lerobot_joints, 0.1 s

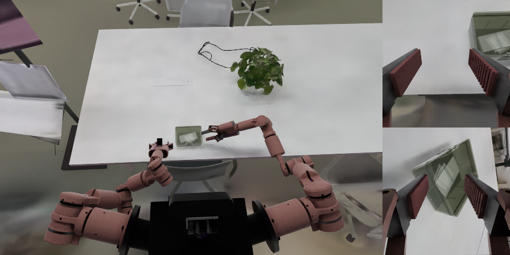R joints -59 76 87 -65 76 79 -148, 485 -86 86, 8 81 -58, 37 51 78, 45. L joints -106 -114 154 -113 39 119 -58, 422 156 135, 64 0 -76, -1 -100 -1, 58. Camera -112 32 1236, 49 -3 -87, -5 -100 1
{"right_j1.pos": -58.8, "right_j2.pos": 75.7, "right_j3.pos": 86.6, "right_j4.pos": -65.3, "right_j5.pos": 75.9, "right_j6.pos": 78.9, "right_j7.pos": -147.6, "right_grip.pos": 55, "left_j1.pos": -106.5, "left_j2.pos": -113.6, "left_j3.pos": 154.1, "left_j4.pos": -113.1, "left_j5.pos": 38.5, "left_j6.pos": 118.7, "left_j7.pos": -57.6, "left_grip.pos": 71}

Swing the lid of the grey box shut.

{"right_j1.pos": -59.2, "right_j2.pos": 75.2, "right_j3.pos": 86.9, "right_j4.pos": -66.0, "right_j5.pos": 76.3, "right_j6.pos": 79.3, "right_j7.pos": -147.4, "right_grip.pos": 74, "left_j1.pos": -106.5, "left_j2.pos": -113.6, "left_j3.pos": 154.1, "left_j4.pos": -113.1, "left_j5.pos": 38.5, "left_j6.pos": 118.7, "left_j7.pos": -57.6, "left_grip.pos": 74}
